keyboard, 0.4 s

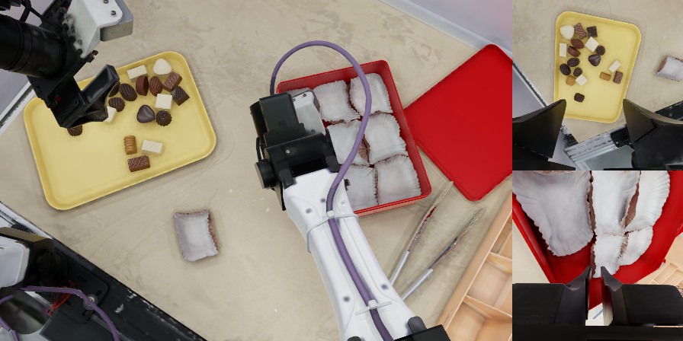R 127 704 171, 45 84 30, 84 -51 17, 13. L -238 572 280, 42 88 24, 52 -1 -85, 87. Camera 751, 0 96 27, 100 0 0

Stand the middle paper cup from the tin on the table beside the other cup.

R> d5 f10 s1
